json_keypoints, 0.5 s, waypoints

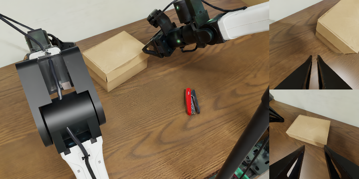R 443 -105 155, 69 42 -59, 50 -86 -2, 49. L 494 155 98, 47 -40 -78, -59 -81 6, 15. Camera -93 260 694, 56 -32 -76, -50 -87 0
{"right": {"points": [360.2, -154.9, 226.0, 426.0, -75.0, 156.0, 460.9, -134.9, 154.8]}, "left": {"points": [437.3, 203.5, 192.1, 484.0, 141.1, 99.2, 504.4, 169.0, 97.1]}}

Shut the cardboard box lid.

{"right": {"points": [359.7, -159.6, 242.5, 427.9, -78.3, 176.5, 463.7, -138.7, 176.5]}, "left": {"points": [493.3, 209.0, 152.1, 526.1, 126.3, 71.0, 543.4, 136.2, 70.3]}}
